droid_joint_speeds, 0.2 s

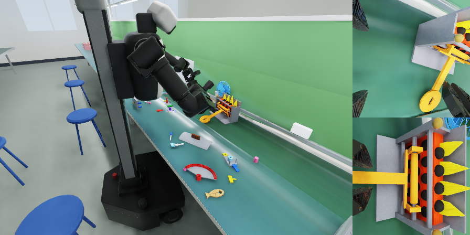R joints 139 -157 -106 -100 -84 20 -69, 477 24 62, 68 9 -73, 13 -99 0, 31. L joints 115 111 86 -89 48 8 -37, 458 263 65, 23 -62 -75, -93 -37 2, 92. Camera -78 -940 647, 23 83 -51, 96 -27 0

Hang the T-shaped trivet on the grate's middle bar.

[-0.02, 0.06, -0.05, -0.20, -0.10, 0.06, -0.16, 0.66, 0.00, 0.00, 0.00, 0.00, 0.00, 0.00, 0.00, 0.00]
